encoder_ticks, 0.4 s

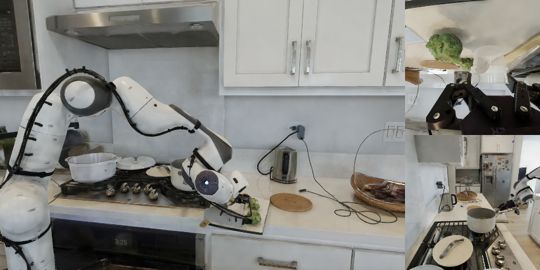R joints 0 19 -19 -119 99 135 -129, 685 -104 70, 73 46 -51, -53 85 0, 68. Camera 53 -810 489, 55 82 -16, 83 -55 0
2049,2265,1827,693,3175,3578,577,68

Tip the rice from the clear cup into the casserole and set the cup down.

2036,2271,1841,688,3179,3583,559,67
